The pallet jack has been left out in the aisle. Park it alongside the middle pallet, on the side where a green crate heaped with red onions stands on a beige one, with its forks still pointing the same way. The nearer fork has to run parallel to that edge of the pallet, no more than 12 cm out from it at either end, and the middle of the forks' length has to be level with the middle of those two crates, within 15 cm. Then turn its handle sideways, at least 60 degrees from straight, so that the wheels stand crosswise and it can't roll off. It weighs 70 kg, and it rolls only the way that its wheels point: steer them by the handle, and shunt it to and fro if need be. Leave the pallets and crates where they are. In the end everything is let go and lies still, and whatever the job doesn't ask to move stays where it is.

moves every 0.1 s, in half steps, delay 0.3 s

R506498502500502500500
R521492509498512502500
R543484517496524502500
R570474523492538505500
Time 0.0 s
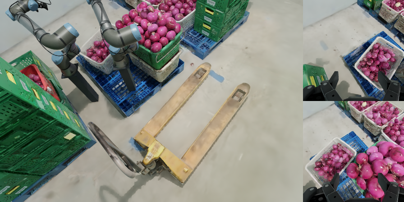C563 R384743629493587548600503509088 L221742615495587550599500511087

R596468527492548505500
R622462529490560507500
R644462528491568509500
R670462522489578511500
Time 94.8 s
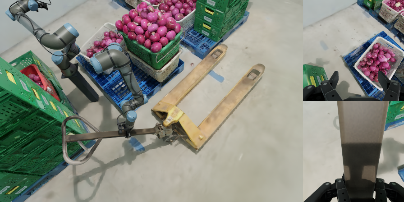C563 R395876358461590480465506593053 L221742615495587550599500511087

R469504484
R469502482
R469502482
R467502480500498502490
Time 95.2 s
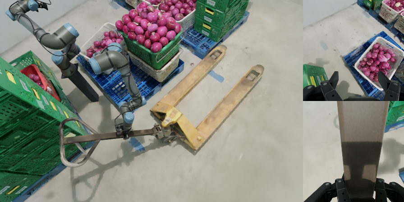C563 R390876355461590479464506593053 L221742615495587550599500511087

R467502480
R467504480
R467502480500498500490
R465502480
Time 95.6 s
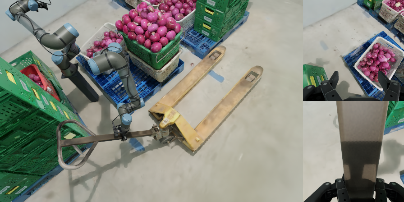C563 R386876351461590479463506593053 L221742615495587550599500511087

R464502478
R464502478
R464502478500498500490
R467502480
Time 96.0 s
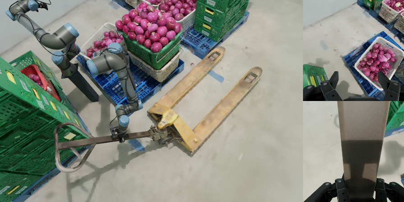C563 R382876348462590478461506592053 L221742615495587550599500511087

R466502478
R469504480
R470504480500498502490
R469504480
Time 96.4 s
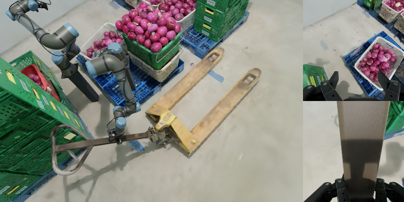C563 R376876344462590478460506592053 L221742615495587550599500511087

R468502478
R467502480
R467502480500498500490
R464502478
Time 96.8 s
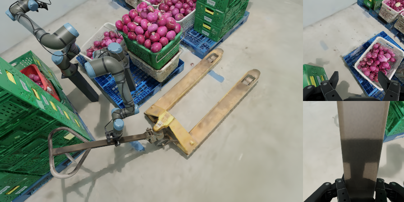C563 R372876340462590477459506591053 L221742615495587550599500511087

R466502478
R466502478
R469502480
R469502480500498500490
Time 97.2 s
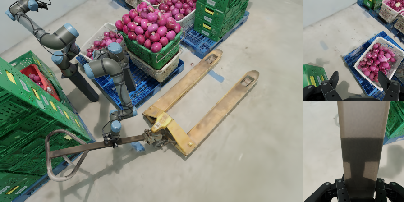C563 R367876337462590477458506590053 L221742615495587550599500511087

R468502478
R468502478
R466502478
R467502480500498500490
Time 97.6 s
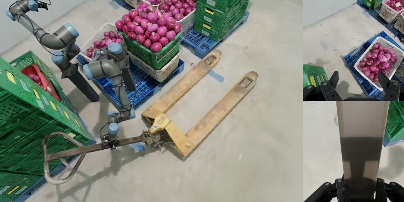C563 R363876333462590476457506590053 L221742615495587550599500511087

R467502480
R467502480
R500500500
R500500500
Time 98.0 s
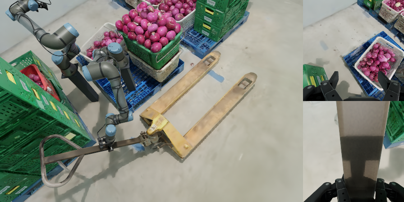C563 R358876329463590476456506589053 L221742615495587550599500511087

R498502502
R507504514
R507506510
R507506508
